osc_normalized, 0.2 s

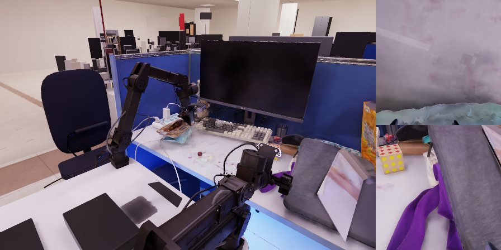R 244 -293 138, 96 3 -27, 3 -100 0, 88. L 407 243 106, 11 -31 -95, -93 -37 1, 38. Camera -362 -522 554, 64 66 -39, 72 -70 0

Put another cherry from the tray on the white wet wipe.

[0.000, 0.000, 0.000, 0.000, 0.000, 0.000, -1.00, 0.078, 0.131, -0.010, 0.002, 0.000, -0.087, 0.11]
